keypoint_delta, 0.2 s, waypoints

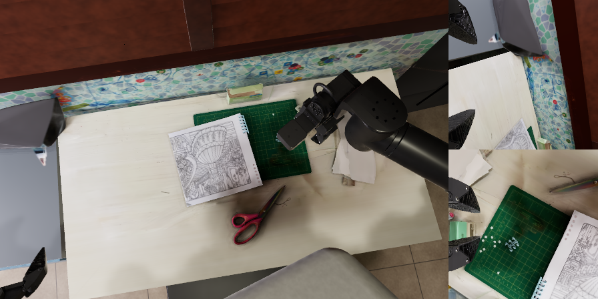R 217 935 272, 0 100 -1, -64 0 77, 36. L -415 796 -3, 16 59 79, 98 2 -21, 92. Camera 1022, 0 97 23, 100 0 0

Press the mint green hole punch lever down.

R522505542504500498499500506
